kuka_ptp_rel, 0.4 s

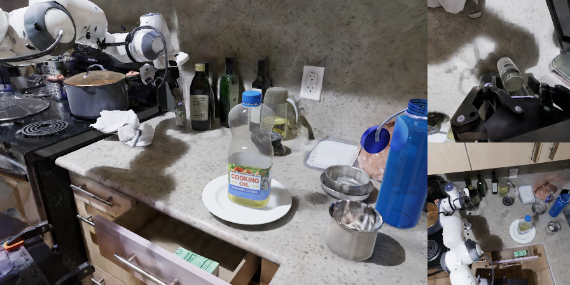R joints 27 60 -18 -54 9 127 49, 821 225 249, 27 -6 -96, 56 82 11, 71. Camera 14 -646 624, 69 59 -42, 65 -76 0

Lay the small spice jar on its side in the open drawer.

PTP_REL {A1 0.17, A2 0.01, A3 -0.28, A4 -0.01, A5 0.27, A6 -0.04, A7 -0.09}
GRIP(70.2)
